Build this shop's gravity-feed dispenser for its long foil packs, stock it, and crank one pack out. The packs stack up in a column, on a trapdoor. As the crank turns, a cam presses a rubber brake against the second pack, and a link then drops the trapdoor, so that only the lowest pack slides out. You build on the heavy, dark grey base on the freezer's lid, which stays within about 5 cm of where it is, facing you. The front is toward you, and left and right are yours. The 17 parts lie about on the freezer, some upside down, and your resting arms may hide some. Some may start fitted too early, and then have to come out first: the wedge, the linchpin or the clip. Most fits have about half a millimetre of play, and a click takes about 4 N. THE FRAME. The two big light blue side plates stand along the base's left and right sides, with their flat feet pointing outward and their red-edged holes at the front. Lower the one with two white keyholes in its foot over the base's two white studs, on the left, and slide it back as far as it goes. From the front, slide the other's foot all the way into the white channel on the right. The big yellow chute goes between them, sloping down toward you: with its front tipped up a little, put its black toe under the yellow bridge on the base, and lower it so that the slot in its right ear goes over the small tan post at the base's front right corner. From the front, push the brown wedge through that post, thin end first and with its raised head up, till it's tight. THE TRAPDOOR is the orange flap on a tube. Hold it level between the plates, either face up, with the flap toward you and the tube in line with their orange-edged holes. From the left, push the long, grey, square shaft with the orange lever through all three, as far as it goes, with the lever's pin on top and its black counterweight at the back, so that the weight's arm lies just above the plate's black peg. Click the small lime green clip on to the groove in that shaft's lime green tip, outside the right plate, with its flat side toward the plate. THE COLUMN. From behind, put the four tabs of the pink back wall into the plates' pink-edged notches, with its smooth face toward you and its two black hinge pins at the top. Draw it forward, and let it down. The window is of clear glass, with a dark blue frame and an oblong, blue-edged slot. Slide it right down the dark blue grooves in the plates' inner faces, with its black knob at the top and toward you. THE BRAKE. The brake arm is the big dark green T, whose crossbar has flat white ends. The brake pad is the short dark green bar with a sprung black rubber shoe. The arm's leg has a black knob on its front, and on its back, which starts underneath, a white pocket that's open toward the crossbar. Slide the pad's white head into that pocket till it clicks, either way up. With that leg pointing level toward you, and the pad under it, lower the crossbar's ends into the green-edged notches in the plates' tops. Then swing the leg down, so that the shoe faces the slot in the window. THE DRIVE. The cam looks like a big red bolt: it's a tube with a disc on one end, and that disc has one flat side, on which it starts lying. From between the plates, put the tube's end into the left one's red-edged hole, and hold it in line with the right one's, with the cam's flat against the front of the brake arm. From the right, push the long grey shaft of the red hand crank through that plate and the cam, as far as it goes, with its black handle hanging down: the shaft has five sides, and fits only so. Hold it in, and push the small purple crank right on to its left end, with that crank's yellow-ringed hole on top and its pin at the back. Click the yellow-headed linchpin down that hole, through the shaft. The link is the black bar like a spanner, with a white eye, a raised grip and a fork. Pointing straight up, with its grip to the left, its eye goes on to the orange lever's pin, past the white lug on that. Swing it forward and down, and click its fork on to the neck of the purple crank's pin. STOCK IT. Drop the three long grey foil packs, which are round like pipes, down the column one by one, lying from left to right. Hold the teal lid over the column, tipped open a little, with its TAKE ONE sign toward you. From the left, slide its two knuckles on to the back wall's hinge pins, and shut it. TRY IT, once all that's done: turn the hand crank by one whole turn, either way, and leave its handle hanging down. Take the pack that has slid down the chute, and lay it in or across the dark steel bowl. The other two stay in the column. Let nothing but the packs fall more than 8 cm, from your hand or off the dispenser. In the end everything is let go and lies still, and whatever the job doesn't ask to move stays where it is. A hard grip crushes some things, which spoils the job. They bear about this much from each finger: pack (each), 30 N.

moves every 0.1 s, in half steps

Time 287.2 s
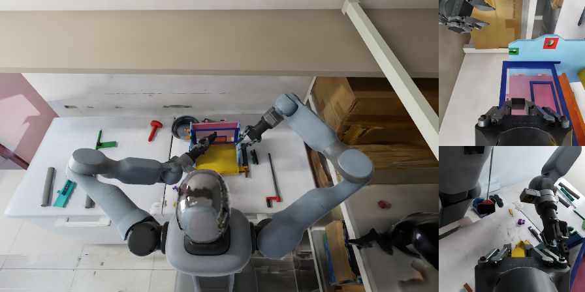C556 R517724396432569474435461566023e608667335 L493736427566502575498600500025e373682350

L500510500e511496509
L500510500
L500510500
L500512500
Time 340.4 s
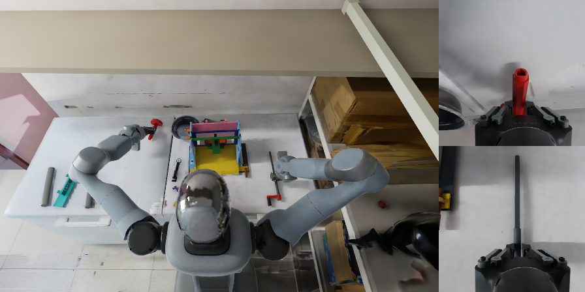C556 R574790387503597524600495504015e599644323 L393788481516567573402499522022e373687351

R498468500 L494468499
R498482498 L494484499
R500496498 L494496499
R499502496 L494502497
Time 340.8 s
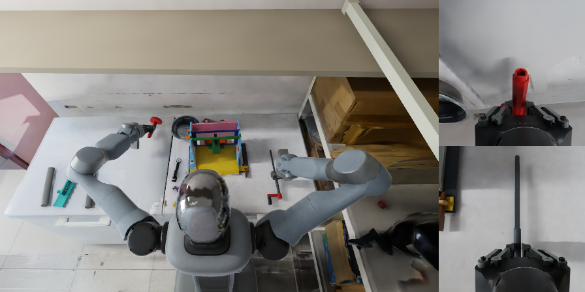C556 R574787387503597525600495504015e598642320 L393785481516567573402499522022e372685350

L494502497
L494502497
L496500499
hold
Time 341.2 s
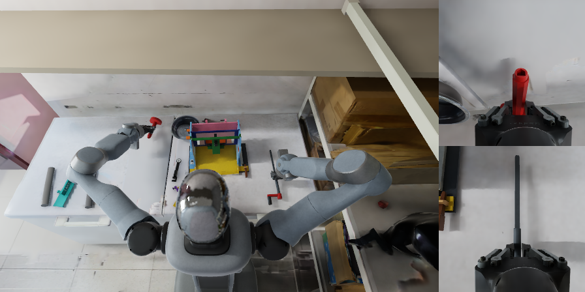C556 R574787387503597524600495504015e598642320 L392785480515567573402499521022e372685349

hold
R503490506504494497490 L509492479501504508490
R508480517509488493490 L520486456502506514490
R509472523511486489490 L534482442504510517490
R509470525514484488490 L541484435504512517490
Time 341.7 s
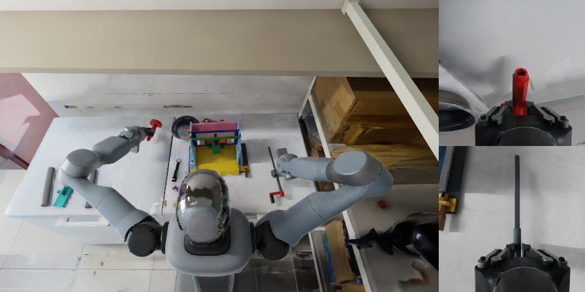C556 R575783389506595529599491511015e597640318 L394783474511567574404488525022e369681345

R509470525514484488490 L539484432504510517490
R509474523514484488490 L541484433504512517490
R509476523514484488490 L545484433504512517490
R509476521512486487490 L541484433504512517490
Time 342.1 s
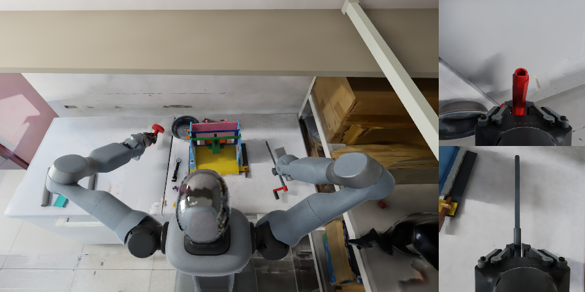C556 R576777395510591541595479524015e595638316 L400778459506565576409472531022e365675336

R511478524514486488490 L547488433502514516490
R509480525516484488490 L546490435504514515490
R509482521514486488490 L548490436504514515490
R507482523514486486490 L546494435504516517490
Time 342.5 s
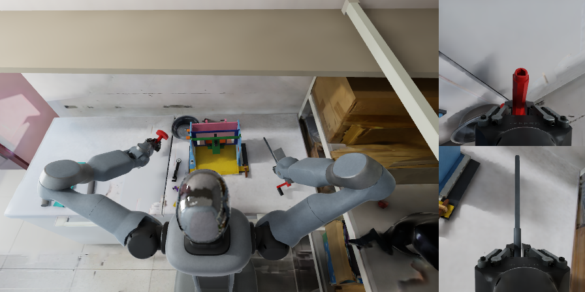C556 R578773400513585551589467531015e595637315 L408776446506563577417460539022e363672329

R507484525514484486490 L550494438506518517490
R505488521514484488490e508506499 L548496438504516515490
R509488521514486488490e510508499 L550498438504518515490
R505488521516486488490 L550496440508520515490
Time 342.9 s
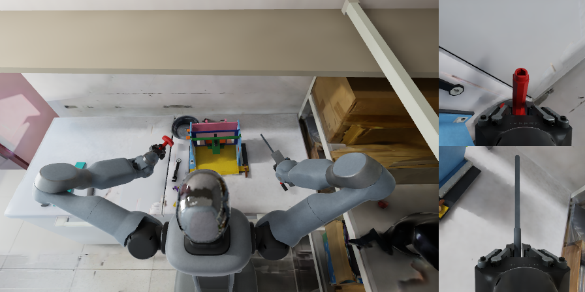C556 R579770405515577562581455538015e595637315 L417774434508560580428448546022e362670326

R506488519514488488490 L543502445506518513490
R504492517514486488490 L543504443504520513490
R505488525516482486490 L544502441508522515490
R506492517511488489490 L537504450506516513490
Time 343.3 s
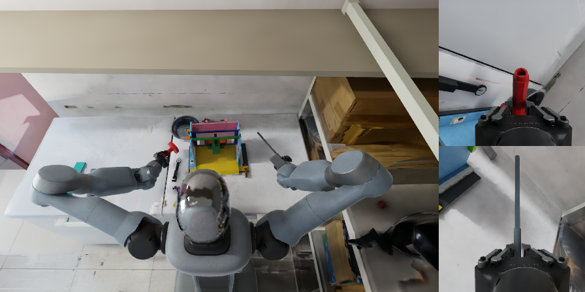C556 R580768409514570570572445541015e595638317 L425774425513556582441438551022e362669324

R504492517514488488490 L535506448507518511490
R503488523518484484490 L540504443510524515490
R502496512511488489490 L531508449505516511490
R502494512513488490490 L533504450507518509490
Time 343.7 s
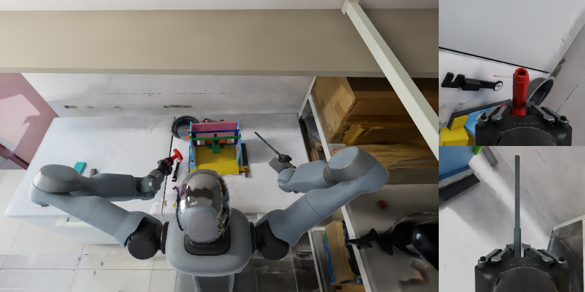C556 R580766413512560579562433542015e595640322 L432774414519552583455429554022e362668325

R502488518520484484490e512520520 L535500444512524514490
R503496510513490490490 L527506449507516509490
R503498508511490491490 L528502451507516509490
R500488516518484486490 L536498442513522512490
